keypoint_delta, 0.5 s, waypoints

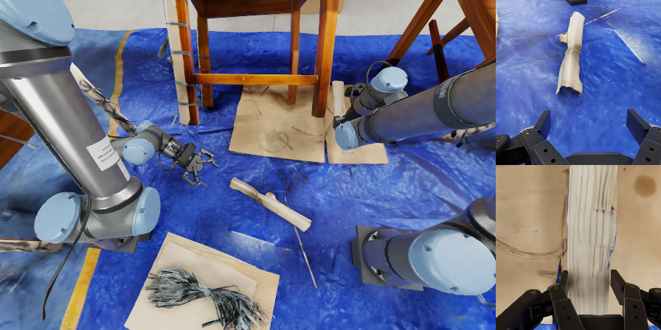R 365 722 455, 0 99 14, 100 0 0, 53. L -185 751 260, 71 59 -39, -48 -1 -88, 88. Camera 812, -5 92 38, 100 5 0

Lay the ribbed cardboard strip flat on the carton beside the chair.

R507540538540500499460500496 L572513492496497496503495492
